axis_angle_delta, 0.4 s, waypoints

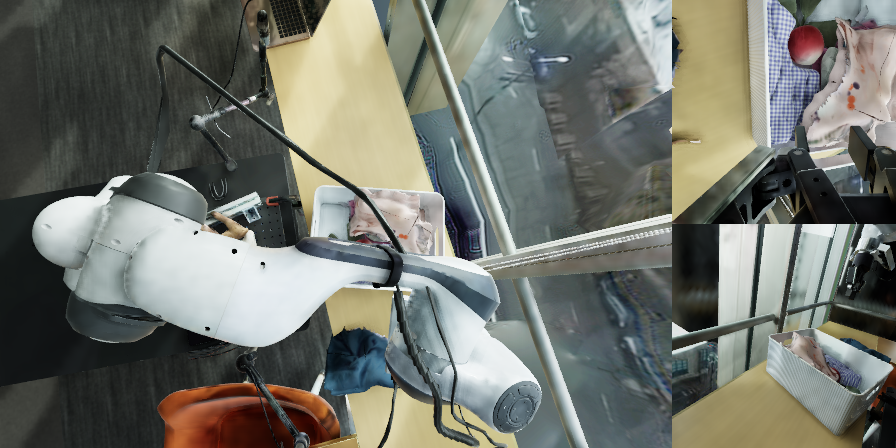R 607 -210 353, -5 37 -93, 19 91 35, 35. Camera 439 -178 1075, 3 20 -98, 99 -14 0

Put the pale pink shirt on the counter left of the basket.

position: 3.0 16.3 -8.2; rotation: -0.80 0.08 -0.60 24.0; gripper: 3.6
